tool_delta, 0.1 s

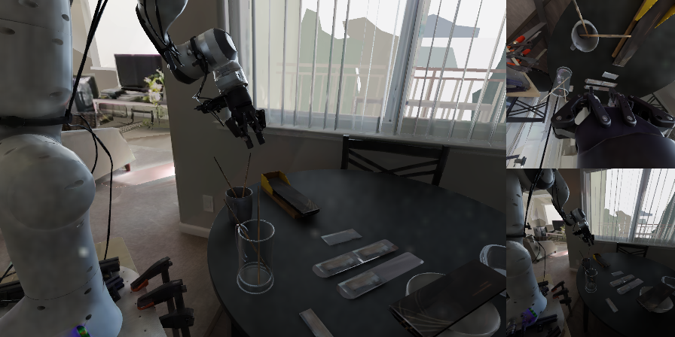R 10 277 842, 37 86 -35, 76 -6 65, 43. Camera 562, 0 39 92, 100 -1 0

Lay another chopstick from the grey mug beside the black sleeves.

R525505496493498472499
